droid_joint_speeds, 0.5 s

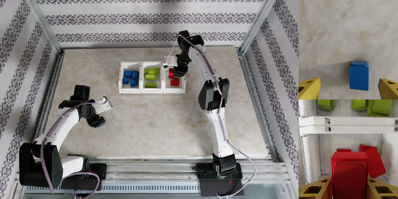R joints 15 145 147 -83 -12 -74, 487 -132 113, 11 24 -97, 99 -1 11, 31. L joints -2 70 42 -41 11 55, 253 253 85, 33 -20 -92, -84 -50 -19, 64. Camera -163 -1 960, 49 1 -87, 0 -100 -1

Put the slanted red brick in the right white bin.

[0.00, 0.00, -0.01, 0.00, 0.00, 0.00, 1.00, 0.00, 0.00, 0.00, 0.00, 0.00, 0.00, 0.31]
